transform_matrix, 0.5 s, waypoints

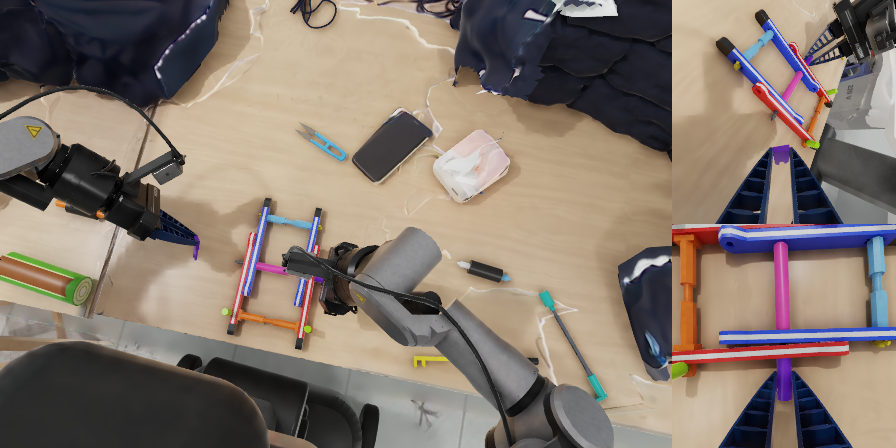R 278 -80 19, -2 36 -93, 100 5 0, 14. L 279 166 95, -12 -76 -64, -58 -47 66, 16. Camera 189 -120 911, 21 6 -98, 26 -97 0
right matrix: -0.050 0.998 -0.022 0.278 0.931 0.055 0.361 -0.080 0.362 -0.002 -0.932 0.019; gripper: 0.014
left matrix: 0.805 -0.581 -0.125 0.279 -0.457 -0.470 -0.755 0.166 0.380 0.665 -0.644 0.095; gripper: 0.016

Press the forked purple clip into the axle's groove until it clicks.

right matrix: -0.051 0.998 -0.023 0.278 0.931 0.056 0.362 -0.080 0.363 -0.003 -0.932 0.020; gripper: 0.000
left matrix: 0.429 -0.894 -0.129 0.273 -0.560 -0.152 -0.814 0.129 0.708 0.422 -0.566 0.079; gripper: 0.000
